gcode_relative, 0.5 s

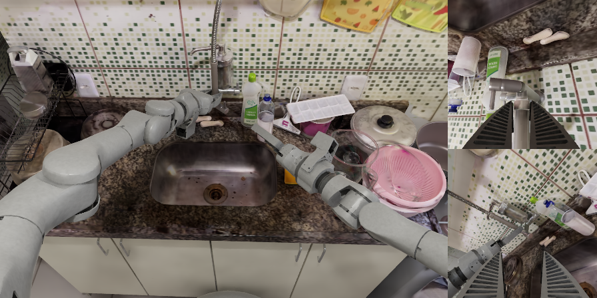R 643 -97 261, 79 56 -24, 12 -53 -84, 68. L 854 54 217, 80 -36 -48, 41 91 0, 30. Camera -15 -29 1030, 62 4 -79, 3 -100 -3

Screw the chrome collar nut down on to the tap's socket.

T1 G91 G1 X0.0 Y0.0 Z0.0 A0.0 B0.0 C0.0 S69.5
T2 G91 G1 X-0.6 Y-0.9 Z0.0 A0.0 B0.0 C0.0 S45.8
